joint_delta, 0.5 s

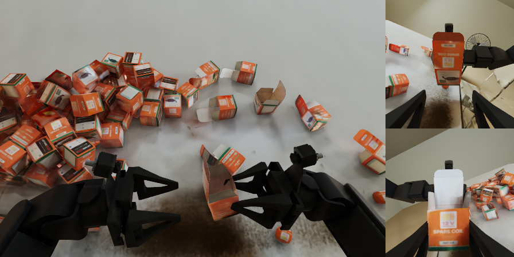R joints -39 9 28 -37 -65 84 28, 480 -2 185, -1 99 17, 93 7 -37, 47. L joints 38 -27 -40 51 77 -75 -30, 470 102 184, 6 -100 -1, -92 -6 38, 62. Camera 361 88 579, 53 -5 -84, -4 -100 4

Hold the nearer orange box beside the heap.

R497497497505503500498494 L497502509501491500504499
